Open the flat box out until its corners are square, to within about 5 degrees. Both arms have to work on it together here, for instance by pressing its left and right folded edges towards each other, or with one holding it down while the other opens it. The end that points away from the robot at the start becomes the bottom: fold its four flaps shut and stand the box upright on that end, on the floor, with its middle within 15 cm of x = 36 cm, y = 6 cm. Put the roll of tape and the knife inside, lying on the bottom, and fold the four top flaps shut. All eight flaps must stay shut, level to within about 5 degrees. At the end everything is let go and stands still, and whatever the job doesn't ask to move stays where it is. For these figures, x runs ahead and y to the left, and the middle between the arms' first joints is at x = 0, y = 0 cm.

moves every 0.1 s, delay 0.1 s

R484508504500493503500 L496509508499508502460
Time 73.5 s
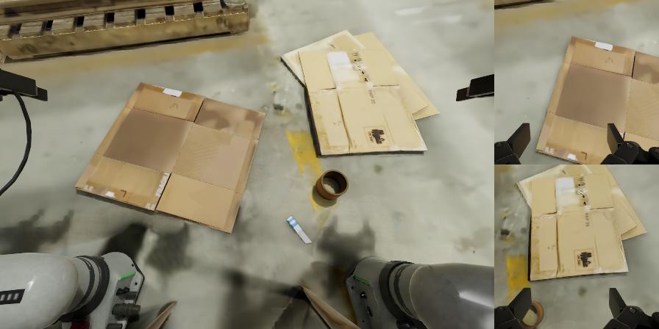C566 R612581322503587550600499496088e593537172 L390585324503589545600498498088e404534177

R469517507500487506500 L493519516498516503460
R450528512500480511500 L488533527496524503460
R443533514500476512500 L486537532496529505460
R440536515500475512500 L484540534496530505460
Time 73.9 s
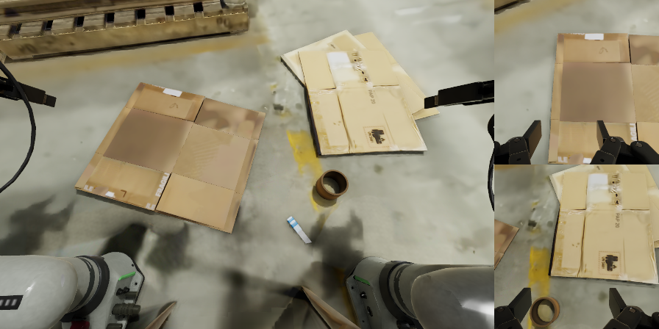C566 R593592325479586546597511523088e605534177 L385597333511592539594504465057e396525190

R442537514501476511500 L485541533496530505460
R444539511501478509500 L485543532496531506460
R444540509500478508500 L484544533497531506461
R449539507500481505500 L485543531497528505470
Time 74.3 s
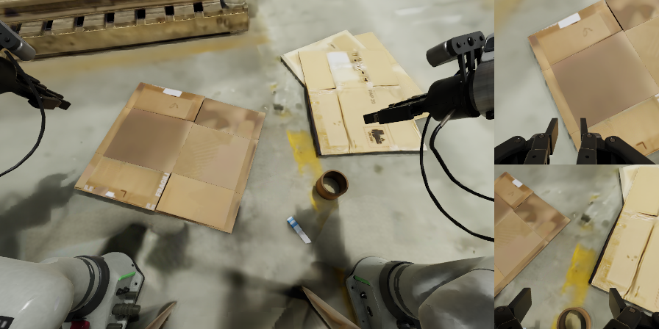C566 R569609329454582535581522554088e622525195 L379616345517595526567508426020e387514217

R454537507500483504500 L487541529496525504480
R460533504502486503500 L489537526497522504490
R464531504503487503500 L489536525497521503500
R467531503504488502500 L489535522498520503500
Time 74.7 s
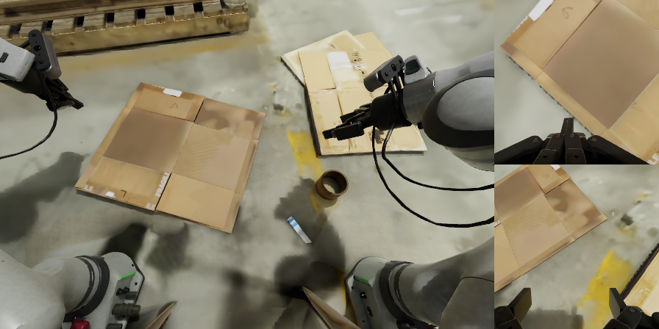C566 R551623330444579524565524572088e629518221 L374633356518597515537507407000e391511245

R468531503503489501500 L490533521498518503500
R470530504504490501500 L492532520498517503500
R471530504505490502500 L492531518497517503500
R472532503505491502500 L491532518498516502500
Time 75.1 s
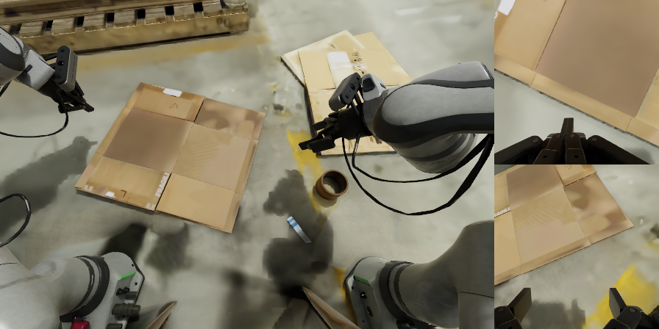C566 R540634330440578519554521582088e630518242 L371645362516598508514506401000e403515266

R472533503505491502500e502518564 L492532518498516502500
R471533503507491502500 L491534518498517502500
R472534503507491502500 L492534520497517503500
R466545502509490502500 L493530518498514502500
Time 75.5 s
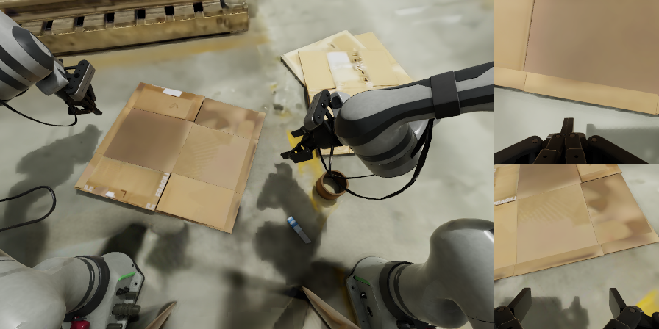C566 R527648330436575517541514590088e631527268 L367659369512599500488502401000e409524284

R461553504512488502500 L493526514499512502500
R467548503509491502500 L497512507500506500500
R479533505507494501500 L499504503
R494509507504497500500
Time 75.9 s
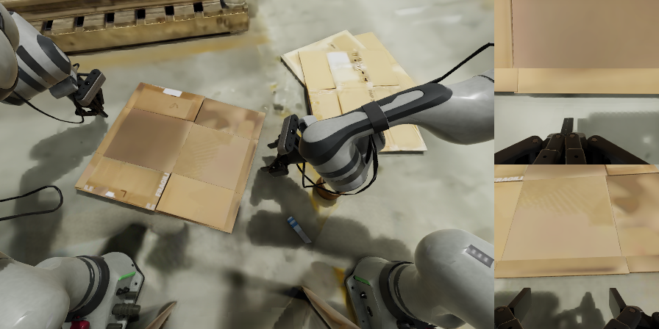C566 R513667330432571517527502596088e631552296 L365668374510599497475500403000e410532293

R499502501
hold
hold
hold
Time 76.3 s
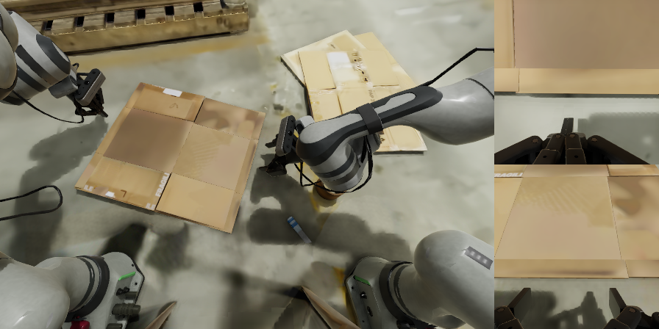C566 R512669331432571518525500597088e629557299 L365668374510599497475500403000e410532293

R488511501 L505511497
R477523503 L509522495
R474525505 L509525495
R482518506 L507520499
R494506505 L507507499
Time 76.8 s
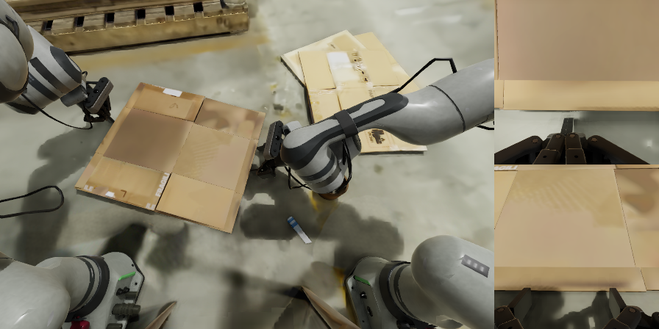C566 R504676332432571518526500597088e624563305 L369675372511599497475500403000e410534295

R499505502 L507502498
R499506500 L508500497
R499505501 L509499497
R499504501 L506499498
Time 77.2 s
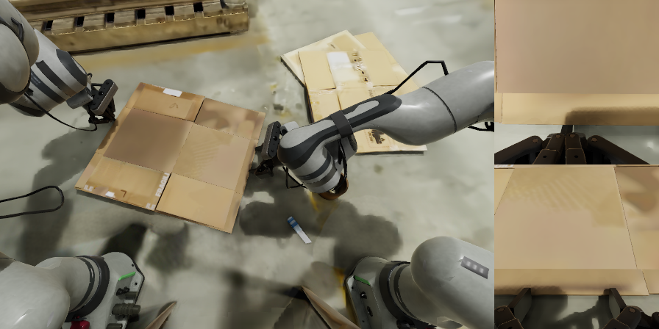C566 R503678332432571518526500597088e623565306 L373676371511599497475500403000e411534294

R500504500 L505499498
R500504500 L505499498
R500504500 L505498498e497496496
R500504500 L504499498e496496497
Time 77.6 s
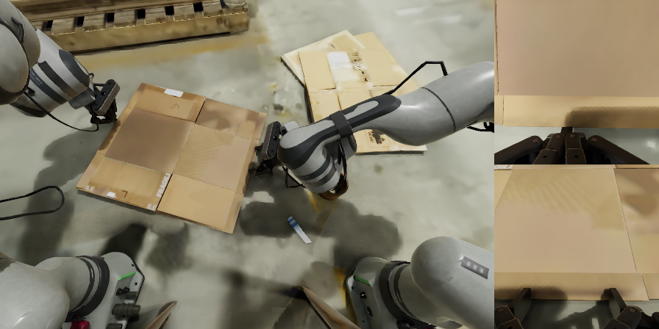C566 R503678332432571518526500597088e623566306 L373676371510599498475500403000e412533294

R500504500 L504499498
R500504500 L504500498
R500504500 L504501498
R500504500 L504501498
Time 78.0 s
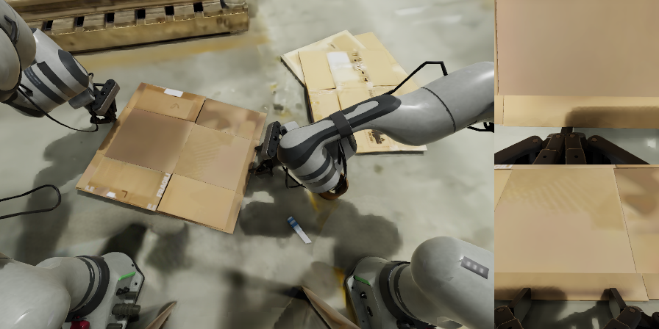C566 R503678332432571518526500597089e623566306 L374676371510599498475500403000e410532293

R500504500 L504501498
R500504500 L504500499
R500504500 L504500499
R500504500 L504500499
R500504500 L504500499
R500504500 L504500499
R500504500 L504500499
R500504500 L504500499
R500504500 L504492498499500500500
R500504500 L505484498500500501500
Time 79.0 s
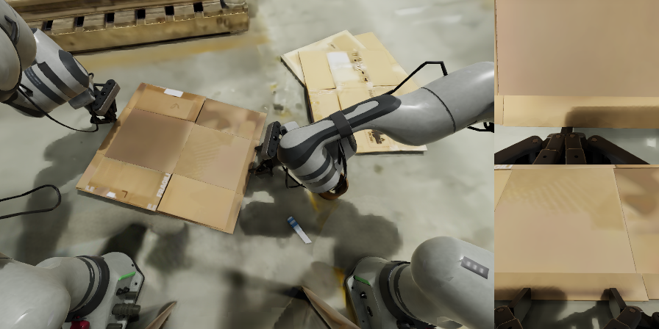C566 R503678332432571518526500597089e623566306 L374675371510599498475500403000e411532292

R500504500 L507467498500500502500
R500504500 L508458497500500503500
R500504500 L511449496500500504500
R500504500 L513447495501500504500
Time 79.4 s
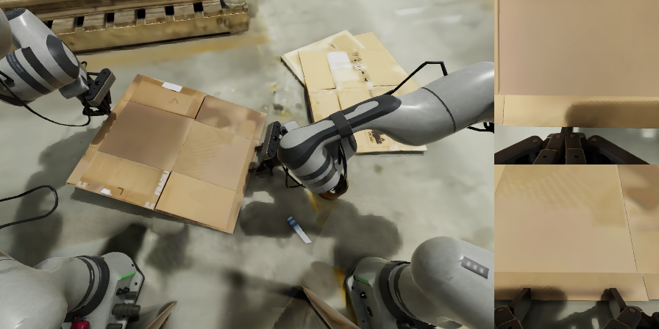C566 R503678332432571518526500597089e623566306 L375659371505600499475500403000e411524282

R499504500 L515452494501500503500
R499504500 L515459493500500503500
R499504500 L514473494
R499504500 L514481494
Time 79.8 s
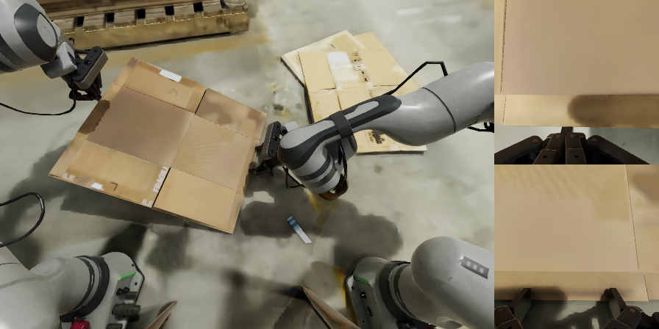C566 R504678332432571518526500597089e623566306 L379642370500600501475501403000e408516270

R499504500 L513490495
R499504500 L513493495
R499504500 L513498495
R499504500 L513500495
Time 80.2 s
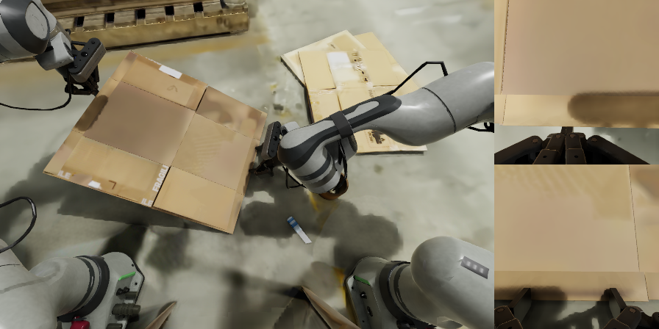C566 R504678332432571518526500597089e623566306 L380636369499600501475501403000e406514265

R499504500 L514501494
R499504500 L515502494
R499504500 L515503494
R499504500 L515504494
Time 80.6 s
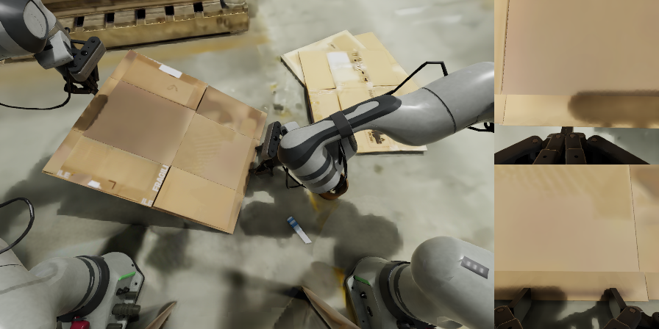C566 R504678332432571518526500597089e623566306 L381635369499600501475501403000e405514264

R499504500 L515504494
R499504500 L515504494
R499504500 L515504494
R499504500 L515504494
R499504500 L500500500500500500500
R499504500
R499504500
R498504500
R499504500 L501502499499500498500
R499504500 L502503498498500497500
R499504500 L500512499497500493500
R499504500 L499520500497500491500
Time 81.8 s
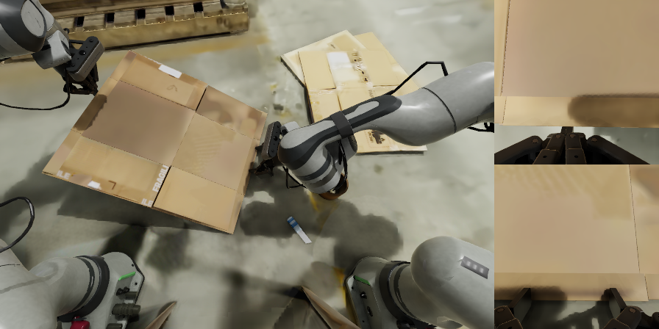C566 R504678332432571518526500597089e623566306 L381636369502600500475500403000e405515266

R499504500 L497532501496501487500
R499505500 L497535502496501485500
R499505500 L498540503495500482500
R499504500 L499541503495500482500
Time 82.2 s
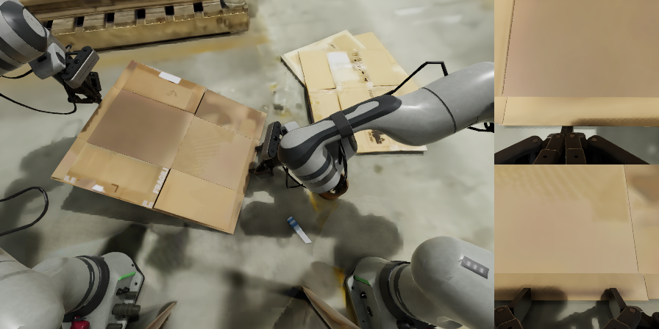C566 R503678332432571518526500597089e623566306 L377651369523597494475500403000e407523281

R499504500 L500541503495501483500
R499505500 L501539503496501483500
R499505500 L502533503497500485500e474529529
R499504500 L502529502497500486500e471526522
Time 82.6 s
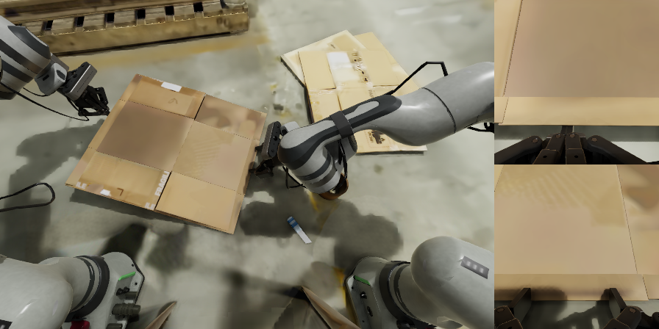C566 R503678332432571518526500597089e623566306 L376667369544589488475500403000e402535296

R499504500 L503520502497500490500
R499504500 L502515502498501492500
R499504500 L502510502499501495500
R499504500 L501505502499500496500
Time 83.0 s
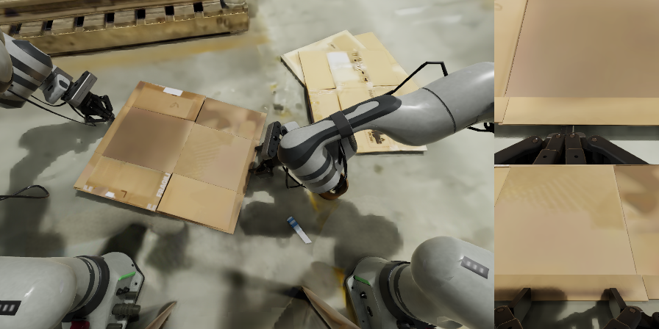C566 R503678332432571518526500597089e623566306 L376674370553584485474499403000e395542301

R505489498500500500460 L501502501e488501499
R510474497500500500460 Le488498497
R505458512507492498460e498445476
R495455526514483496460e485438473 L496500500
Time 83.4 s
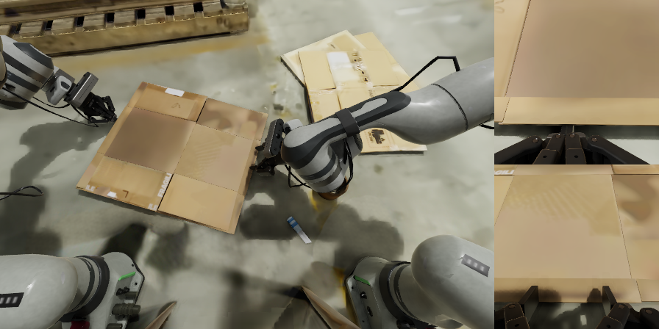C566 R505672333432571519524497597070e623560303 L377675370556582485474499403000e391543302

R486468539518479494460 L498500500
R484481542520478494460 L498500500
R485493545520478494460 L498500500e492498497
R486494546520477494467 Le491497496
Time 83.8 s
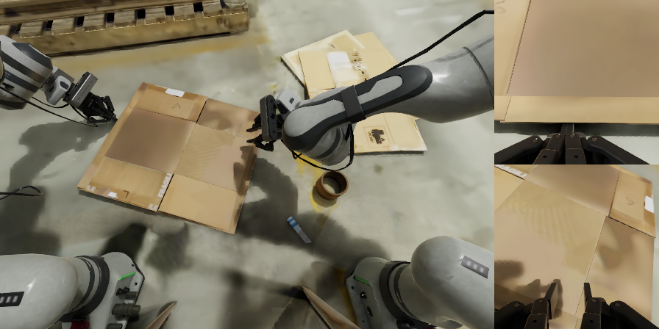C566 R500658351432571518488465593023e614544297 L377675370555582485474499403000e390543301

R484495546521477493477
R484497547521477493487
R485503549520477493500
R486505551520477494500
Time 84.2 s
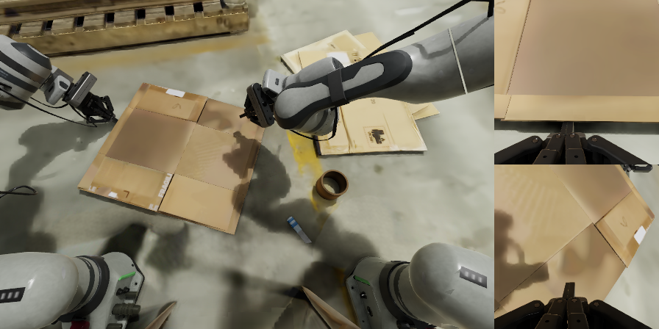C566 R493657371433573517454442567000e607548302 L377675370555582485474499403000e388542301

R487508554521477494500 Le490498497
R486509553521477494500 Le489498496
R485512541514484496500e492539518 L498500500
R486514529508491498500e494536515
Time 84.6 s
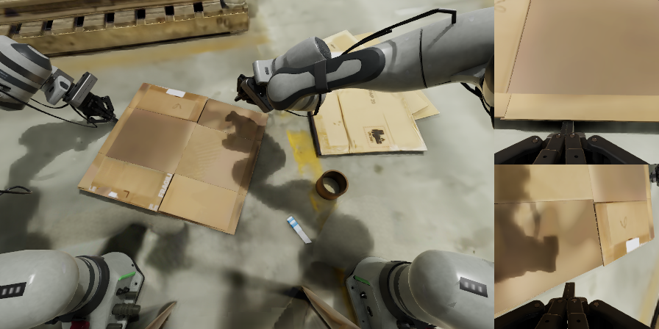C566 R488660389434573517434433534000e603558308 L376675370555582485475500403000e386542300

R488514522507493498500
R487512523507492498500
R487517516504495498500
R491526509 Le491498496
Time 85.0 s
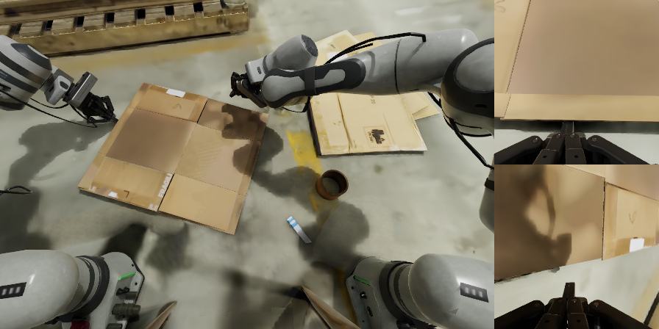C566 R482667399434574517429432518000e600573313 L376675370555582485475499403000e386542300

R497517502 Le491498496
R499501502
R500492501
R500497499 L502500500
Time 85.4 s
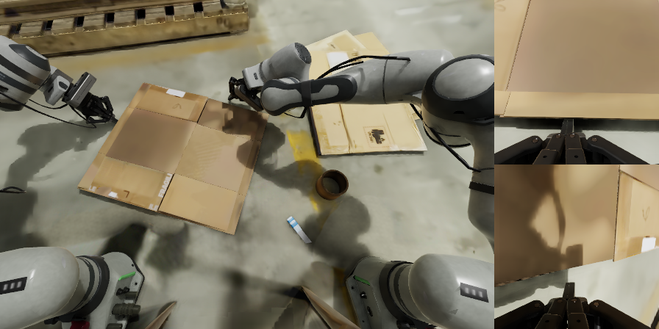C566 R481671400435574517429432518000e600581314 L376675370555582485474499403000e384542299

hold
hold
hold
hold
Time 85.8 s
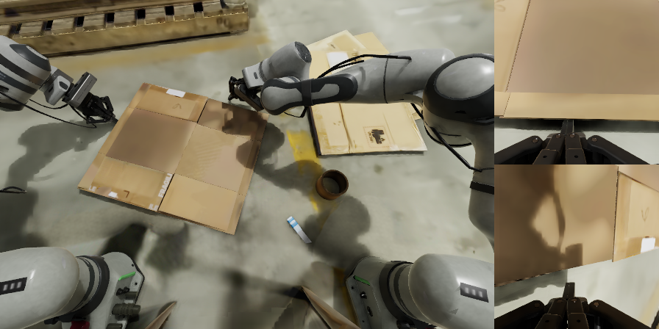C566 R481672400434573517429432518000e600580314 L376675370555582485474499403000e384542299

hold
hold
hold
hold
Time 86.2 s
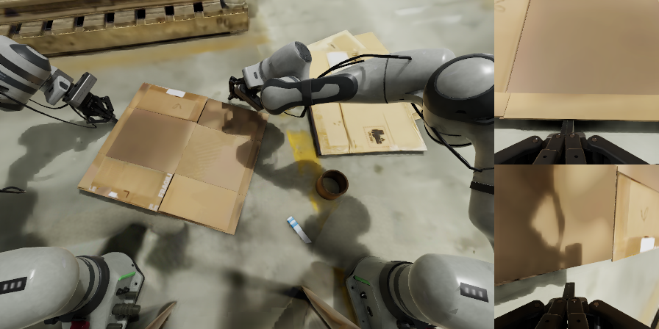C566 R481672400434573517429432518000e600581314 L376675370555582485474499403000e384542299

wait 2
R499505497
R499510494
R498509492
R498504493
R499500494e507505500
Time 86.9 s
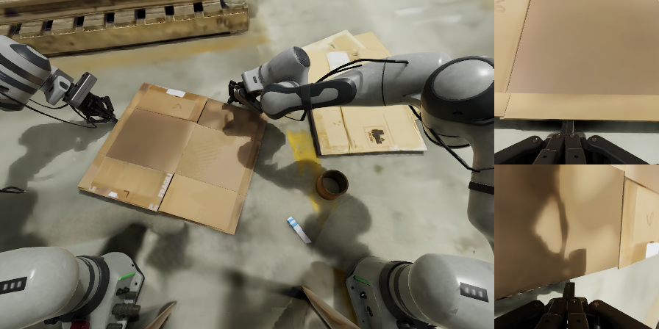C566 R481675397434573517429432518000e600582315 L376675370555582485474499403000e384542299

R500500496e508507500
R501502497
R499504498
R497503499
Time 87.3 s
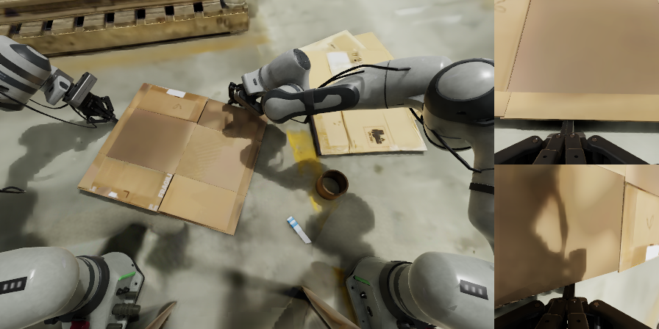C566 R481675396434573517429432518000e603584315 L376675370555582485474499403000e384542299

R498504499e503511500
R499505500e505514500
R500506500
R501507499
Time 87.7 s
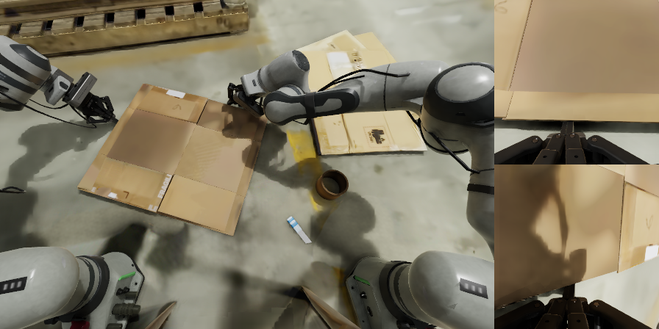C566 R480675396434573517430431518000e603586315 L376675370555582485474499403000e384542299

R500508499
R500509499
R500510499e502513500
R500510499e502512500
R500509499
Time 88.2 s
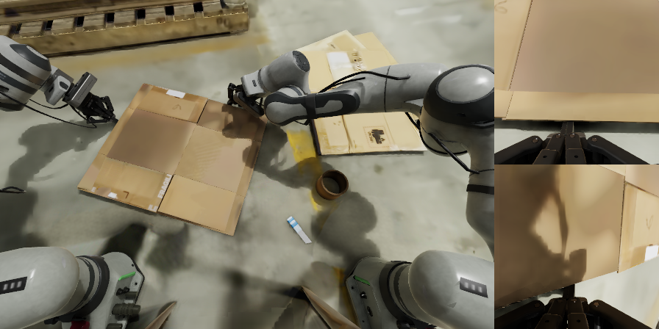C566 R480675396433573517430431518000e604588315 L376675370555582485474499403000e384542299

R500509499
R500509499
R500509499
R500510499
R500510499
R500509499
R500509499
R500509499
R500509499
R500509499
R500509499
R500510499 L501499500
R500509499 L502498500
R500509499 L502496499
R500510499 L503494499
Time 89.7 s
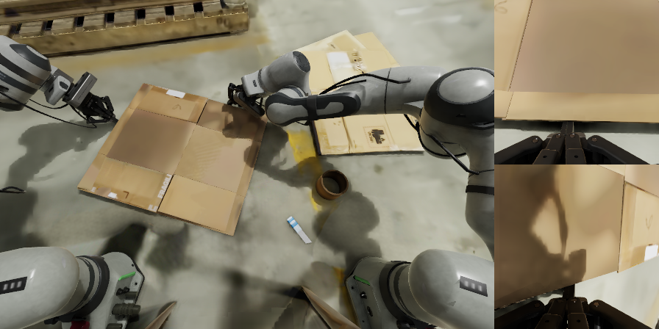C566 R480675396433572517430431518000e605589315 L376674370555582485474500403000e384541299

R500510499 L503491499
R500509499 L504489499e496492492
R500509499 L504487499e495491491
R500509499 L505486499
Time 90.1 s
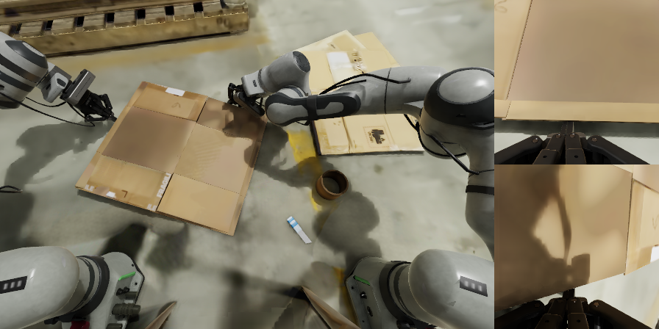C566 R480675396433572517430431518000e605589315 L377671370555582485474499403000e384539297

R500510499 L505488499
R500510499 L505488499
R501510499 L506489498
R501510499 L506491498
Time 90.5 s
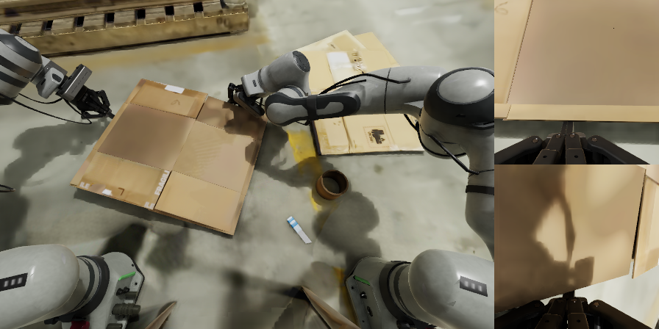C566 R480675396433573517430431518000e605589315 L377666370555582485475500403000e383536294

R501510498 L505495499
R501510498 L505498499
R501510498 L505499499
R501510498 L505499499
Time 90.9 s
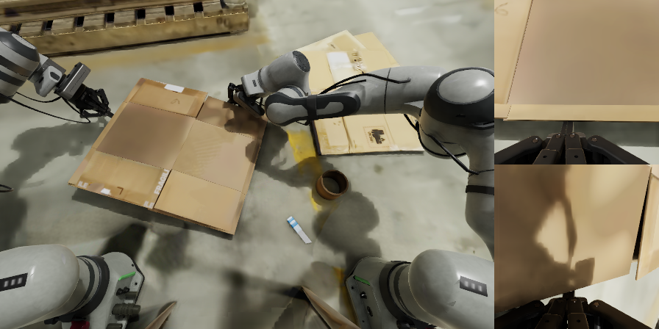C566 R480675396433573517430431518000e605589314 L377665370555582485475500403000e384535294

R501510498 L505499499
R501510498 L505499499
R501510498 L505499499
R501510498 L505499500
R501510498 L505499500
R501510498 L505499500
R501510498 L505499500
R501510498 L505499500
R501510498 L505499500
R501510498 L505499499
R501511498 L506499499
R501511498 L506499499
R501512499 L507499499
R501512499e500511500 L508498499
R501512499e501512500 L508498499
R501512499 L508499499
R500512498 L508499499
R500512498 L508499500
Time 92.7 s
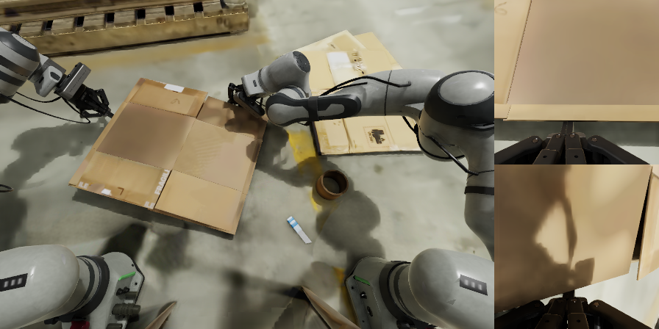C566 R480675396433572517430431518000e606591314 L378665369554583485475499403000e384535293

R500512498 L508499500
R500512498 L508499500
R500512498 L508499500
R500512498 L508499500
R500512498 L508499500
R500512498 L508499500
R500512498 L508499500
R500512498 L508499500
R500512498 L508499500
R500511498 L507499500
R500512498 L508499500
R500512498 L509499500
R500511498 L510499500
R500511498 L510499499
R500512498 L511498499
R500512498 L511498500
R500512498 L511498500
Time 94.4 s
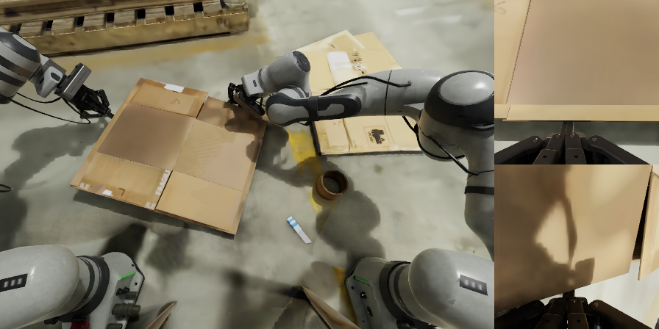C566 R480675396433572517430431518000e606591314 L378665369554583485475499403000e384535293

R500512498 L511499500
R500512498 L510499500
R500512498 L510499501
R500512498 L510499501
R500512498 L510499501
R500512498 L510499501
R500512498 L510499501
R500512498 L510499501
R500512498 L510499501
R500512498 L510499501
R500512498 L510499501
R500512498 L510499501
R500512498 L507499501
R500512498 L505499500
R500512498 L503501500
R500512498 L501503500
R500512498 L500506500
R500512498 L500508501
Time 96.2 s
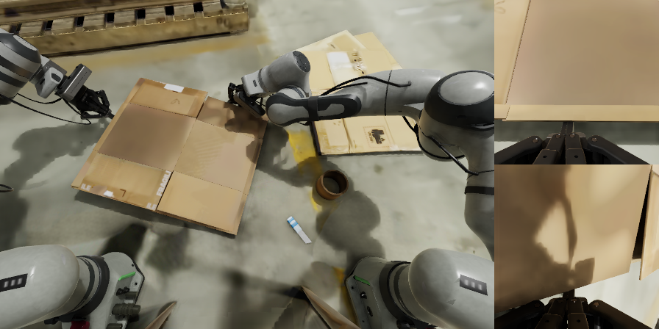C566 R480675396433572517430431518000e606591314 L378666368555582485474499403000e384536294

R500512498 L501509502
R500512498e499510500 L501510503e492505502
R500512498e500510500 L500509502e491504501
R500512498 L497508501
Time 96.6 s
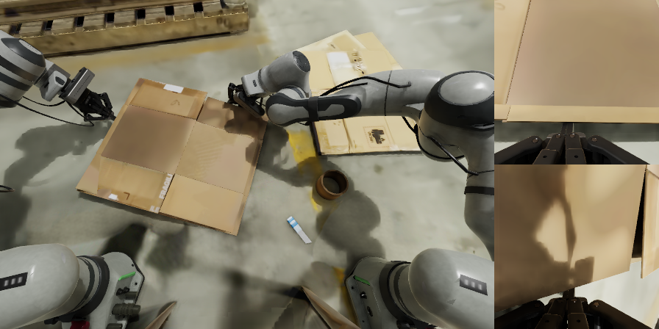C566 R480675396433572518430431518000e606591314 L379669369555582485474499403000e383537295

R500506498 L493505499502500506500
R500499498 L492505498504500512500
R502492502 L494503497505499518500
R504484506 L494501498505500521500
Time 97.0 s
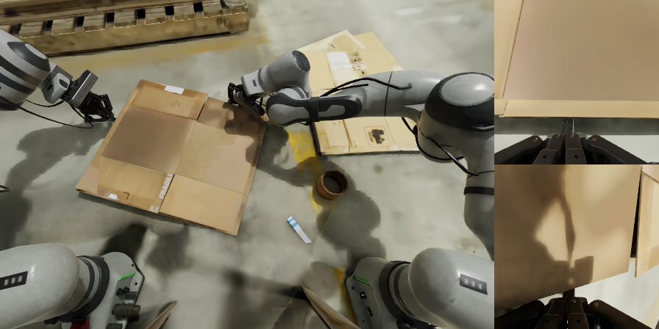C566 R480674396434573517429432518000e608590314 L377671368543589489475500403000e386534292

R516465502498502501540 L493501500505500522500
R527452493496503502540 L493502500505500521500
R537461471487510508540e556478484 L493502499505500517500
R540480457479516513540e562491478 L495501499503500514500
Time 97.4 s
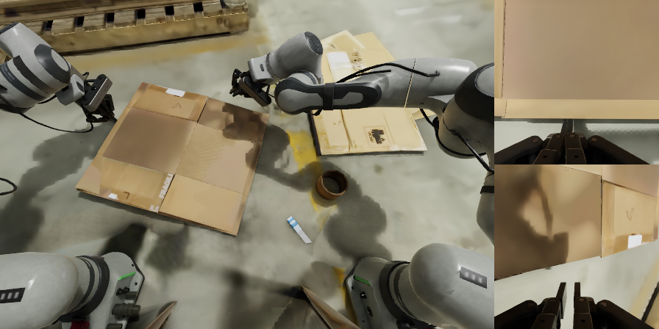C566 R490657394432572516434431531022e619584311 L375672369516599496475500403000e394528288

R532495450478519516540 L495499499501500507500
R527493452479520515540 L496499500
R521493452478520513540 L495500500
R522495452477521512536 L497500501
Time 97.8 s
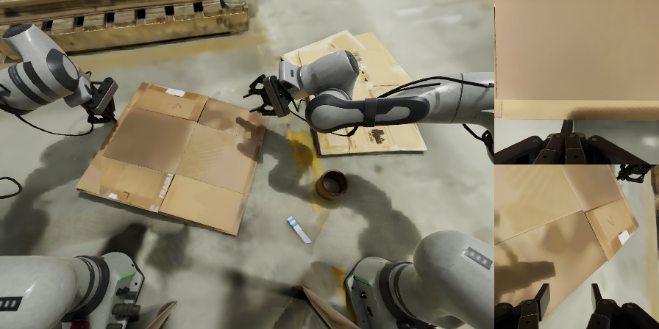C566 R502655374422560515465437569062e638578301 L374672368510599497475499403000e397527287

R521497451477521510527
R519497449476521508517
R515504446475522503507
R513513444475521499500
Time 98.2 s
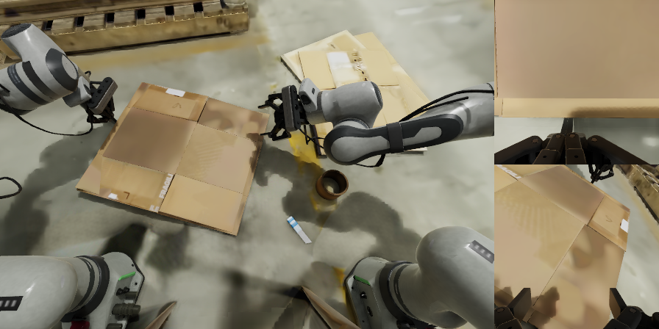C566 R511655352421558519498466594088e639563295 L374671368510599497475499403000e397527287

R508526446478519496500
R503537449478518495500
R502536463484514496500
R500525473489509497500
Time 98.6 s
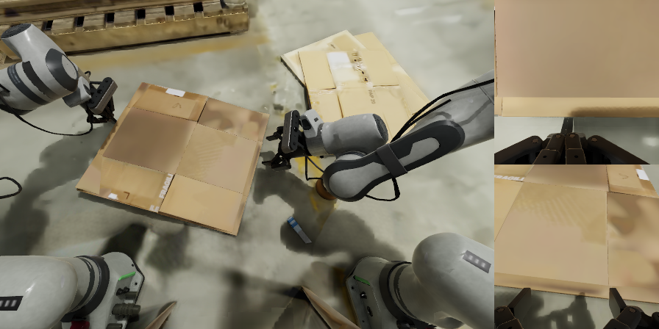C566 R513666333429568518519494598088e625547295 L374671368510599497475499403000e397527287

R503511490495505498500
R503503498
R501499502
hold
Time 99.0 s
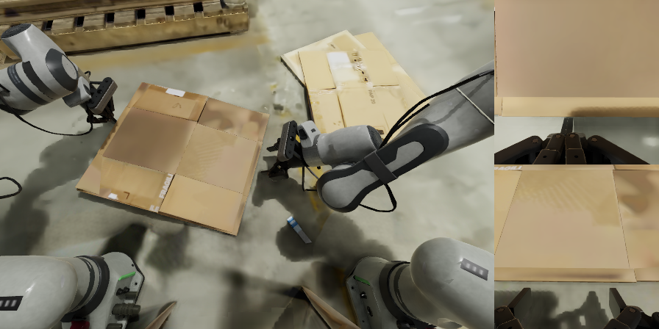C566 R514671328432571518525500597088e618546298 L374672368510599497475499403000e397527287

hold
R492507502 L501502500
R486514504 L502503500
R481516506 L503503499
R484513506 L504501499
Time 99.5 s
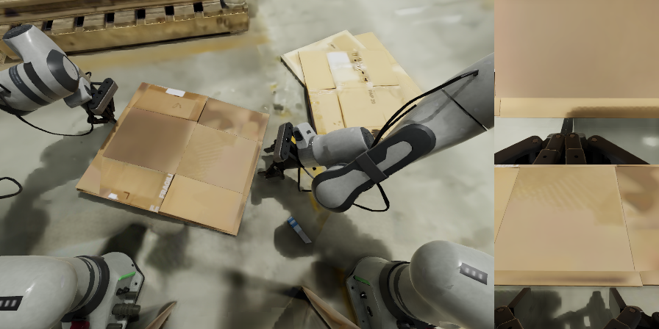C566 R510674328432571517525500597088e615548300 L374672368510599497475499403000e397527287

R492508504e500513507 L504499499
R496506502e506512505 L505499499
R498504501 L505499499
R500503501 L505499498
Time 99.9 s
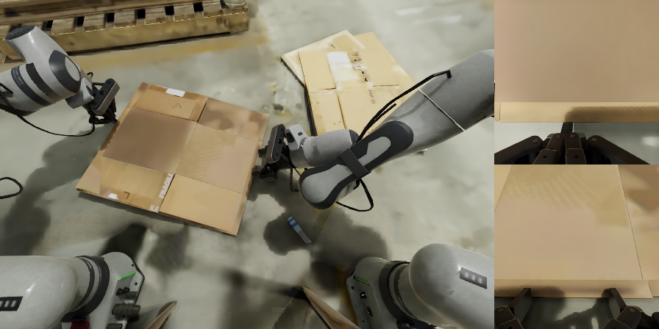C566 R506678330432571518525500597088e613553304 L375673368510599497474499403000e397527288

R500503501 L505499498
R500504501 L505498498
R500504501e507508502 L505498499
R500504501e508509502 L505499498
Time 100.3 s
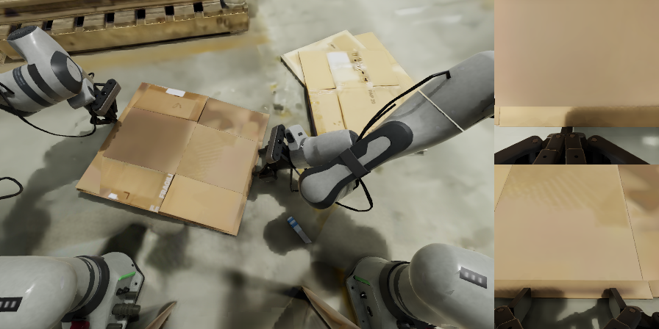C566 R506678330431570518525500597089e614554304 L377673368510599497475499403000e398527287

R501504500 L505499498
R502504500 L504499498
R502504500 L504499498
R502504500 L504499498
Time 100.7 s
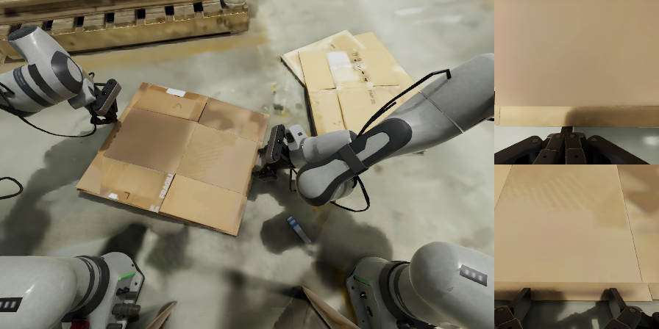C566 R506678330431570518526500597089e615555304 L377672368510599497475500403000e398526286

R502504500 L504499498
R502504500 L504499498
R502504500 L504500498
R502504500 L504500498
R502504500 L504500498
R501504500 L504500499
R501504500 L504500499
R502504500 L504500499
R502504500 L504500499
R502504500 L505491498500500501500
R501504500 L505481498501500502500
R501504500 L507467497501500503500
R501504500 L508461496500500503500
R501504500 L511457495499500503500
